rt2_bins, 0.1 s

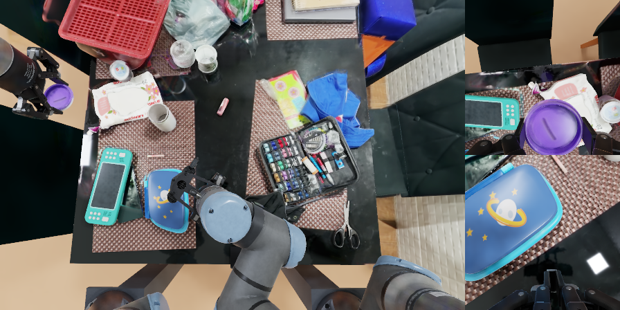R 338 64 54, 13 23 -96, 86 -51 0, 11. L 558 390 201, 0 0 -100, 100 -9 0, 67. Camera 330 -17 755, 17 0 -99, 0 -100 0

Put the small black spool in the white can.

0 128 128 130 123 131 128 255 128 128 128 128 128 128 178
